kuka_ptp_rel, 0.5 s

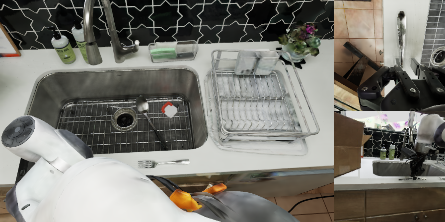R joints 44 -1 -41 -135 -8 138 143, 516 10 20, 7 -7 -99, 69 -71 10, 31. Camera 154 -13 741, 33 -40 -86, -76 -65 1

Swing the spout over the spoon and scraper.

PTP_REL {A1 0.10, A2 -3.25, A3 0.39, A4 4.04, A5 -3.76, A6 -7.58, A7 0.86}
GRIP(30.4)
